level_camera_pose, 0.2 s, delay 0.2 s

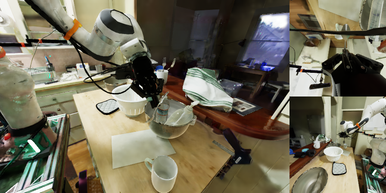R 41 198 330, 33 72 -61, 85 5 52, 11. Camera 473, 1 46 89, 100 -3 0
R510550332533572439585505552011

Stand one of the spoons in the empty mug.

R525554301547559434581500558000
